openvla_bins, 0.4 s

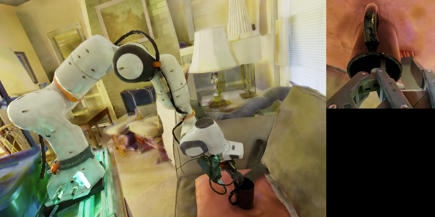R 329 321 720, 51 78 35, -25 -25 93, 42. Camera 801, -24 -91 -33

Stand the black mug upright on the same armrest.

128 127 128 128 128 128 121
